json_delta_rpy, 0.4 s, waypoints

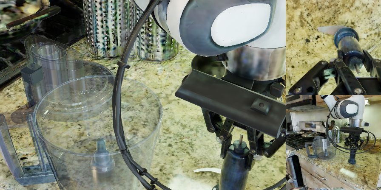R 514 -231 104, 1 0 -100, 1 100 0, 39. Camera 41 -391 573, 65 47 -59, 58 -81 0

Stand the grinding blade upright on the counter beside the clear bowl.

{"arm": {"position": {"x": 0.5, "y": 0.0, "z": -0.1}, "rotation": {"roll": 0.0, "pitch": -0.1, "yaw": 0.0}, "grip": 0.89}}
